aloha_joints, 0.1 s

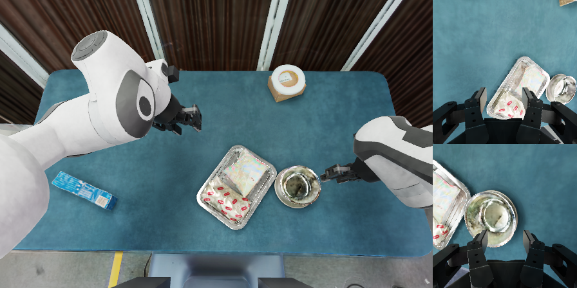R joints -17 -3 -5 -151 28 137 -90, 376 -350 126, 0 35 -94, 2 -94 -35, 50. L joints -14 -1 -1 -134 -29 135 -40, 488 64 227, 1 -36 -93, 1 -93 36, 50. Camera 199 -19 834, 37 1 -93, 0 -100 -1
[-0.238, -0.022, -0.014, -2.343, -0.504, 2.354, -0.697, 0.59, -0.302, -0.054, -0.087, -2.640, 0.480, 2.388, -1.578, 0.59]

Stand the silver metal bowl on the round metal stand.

[-0.238, -0.022, -0.014, -2.343, -0.504, 2.354, -0.697, 0.59, -0.310, -0.072, -0.083, -2.639, 0.462, 2.364, -1.559, 0.59]
